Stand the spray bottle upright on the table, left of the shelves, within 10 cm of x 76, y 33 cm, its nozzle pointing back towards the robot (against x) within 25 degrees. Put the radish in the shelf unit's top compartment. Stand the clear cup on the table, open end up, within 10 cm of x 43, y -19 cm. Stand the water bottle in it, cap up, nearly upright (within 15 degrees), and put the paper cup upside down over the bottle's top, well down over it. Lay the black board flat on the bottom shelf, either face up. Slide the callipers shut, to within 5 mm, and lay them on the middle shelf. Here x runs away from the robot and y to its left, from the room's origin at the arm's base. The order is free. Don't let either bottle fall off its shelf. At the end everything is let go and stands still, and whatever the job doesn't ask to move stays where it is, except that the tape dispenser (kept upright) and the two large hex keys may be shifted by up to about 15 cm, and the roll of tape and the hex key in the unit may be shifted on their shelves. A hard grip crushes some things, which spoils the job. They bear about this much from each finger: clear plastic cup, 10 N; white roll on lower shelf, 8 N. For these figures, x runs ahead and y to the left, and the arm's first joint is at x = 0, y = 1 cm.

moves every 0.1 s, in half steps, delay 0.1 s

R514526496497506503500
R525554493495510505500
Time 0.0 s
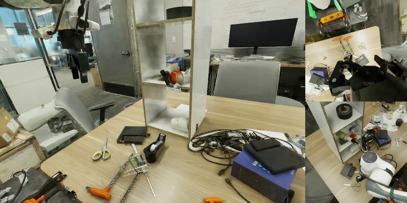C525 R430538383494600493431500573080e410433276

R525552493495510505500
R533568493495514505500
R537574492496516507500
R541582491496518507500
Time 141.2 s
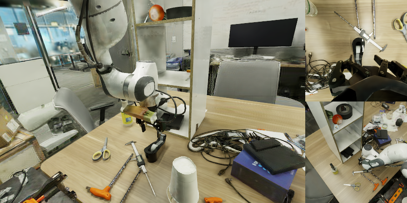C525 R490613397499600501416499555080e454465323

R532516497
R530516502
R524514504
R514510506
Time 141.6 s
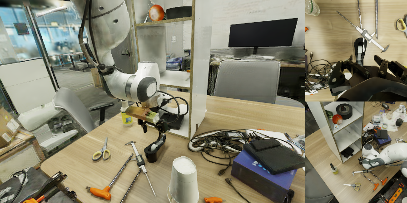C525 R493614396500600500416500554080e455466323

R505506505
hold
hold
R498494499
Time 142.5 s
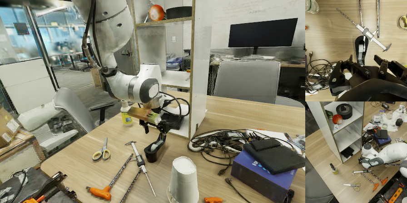C525 R494616397500600500416500555080e456468324

R501494496
R501494496
R499496496
R497496497
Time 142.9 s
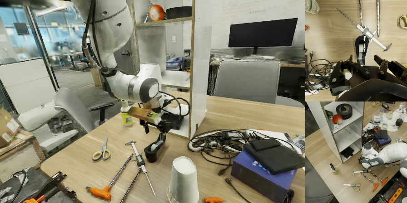C525 R494615397500600500416500555080e456468324

R497498497
R497500497
R497500497
R497500497
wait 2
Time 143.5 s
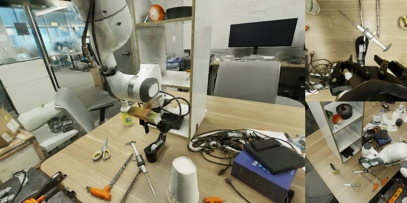C525 R494615397500600499416500555080e456467324

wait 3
R500522500
R500544500
R502564499
R505582505
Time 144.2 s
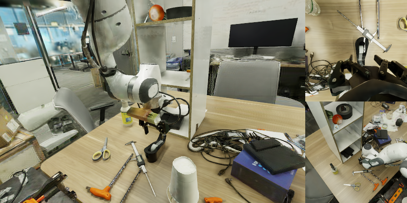C525 R493616396500600498416500555080e456468324

R509588510
R511586516
R512568522505500496500
R515558525505500496500
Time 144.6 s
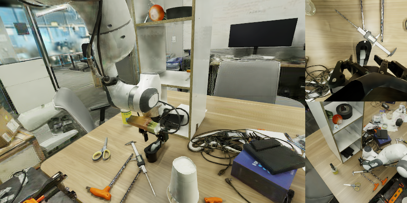C525 R492626393499600498416500555080e458473327

R515550525505502496500
R515540525505502496500
R515538523
R514536521
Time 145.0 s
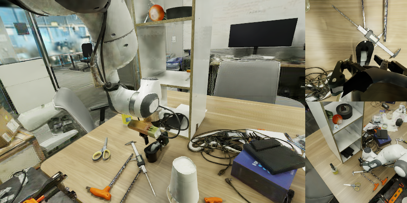C525 R492630394499600498416500555080e459476329

R512534522
R512532520
R512528520505500496460
R513524519505500496460
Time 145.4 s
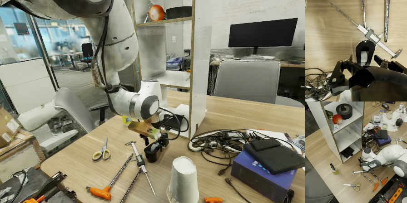C525 R492632394499600498416500555078e459478329

R513522519503500497460
R513522517504500499460
R513522517504502499460
R512522515504502499460
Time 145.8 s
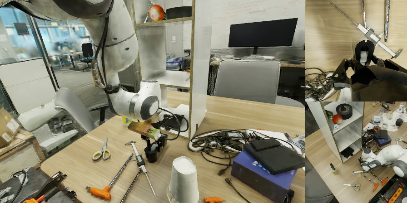C525 R492632394500600498416501555058e459478330

R512522515504502499460
R512522515
R512522515
R512522515
R512522515
R512522515
R512522515
R512512515
R512502515
R512502515
R512502515
R512502515
R512502515
R512502515
R512502515
R512502515
R512502515
R512502515
R512502515
R512502515
R512502515
R512502515
R529494500
R546484485
R564484474
R572486468
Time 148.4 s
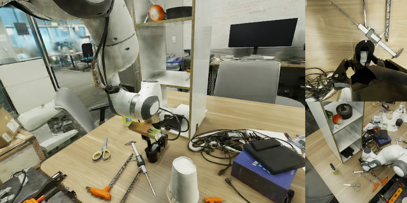C525 R494632393500600498417501555058e460478329

R563486472
R549490481504494499490
R535492491504494501490
R526496497504494501490
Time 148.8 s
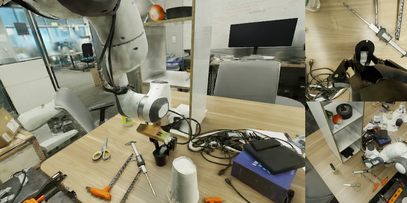C525 R503632388501600498418501557058e464478326

R523496500504494501490
R518494504504494501490
R515500502504494501490
R513506503504494501490
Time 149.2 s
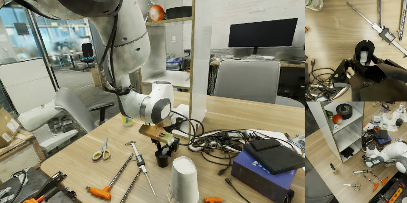C525 R505632387501600498418501557058e465479325

R515512502504494501490
R515516502504494501490
R515516502504494501490
R515516502504494501490
R515516502504494501490
R515516502504494501490
R515516502504494501490
R515516502504494501490
R515516502504494501490
R515516502504494501490
R515516502504494501490
R515516502502494501490
R515516502502494499490
R515516502
R515516502
R515516502502494499522
R515516502502494499522
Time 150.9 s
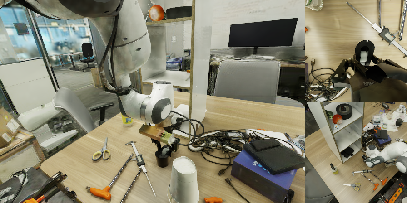C525 R505632387500600499418501557058e465479325

R515516502502494499522
R513514501502496501515
R505506503502498501507
R497498503
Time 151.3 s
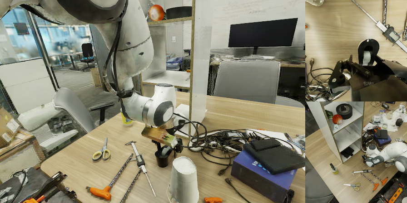C525 R508635386501600499416501555080e466481325

R491492505
R493492504
R492492502
R494492500
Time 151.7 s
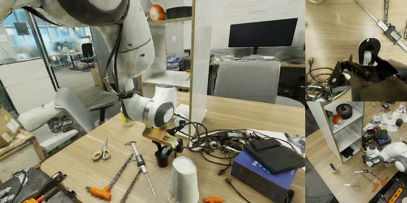C525 R508635387501600500416501554080e467482325

R495492497
R497492497
R495460495
R491428496
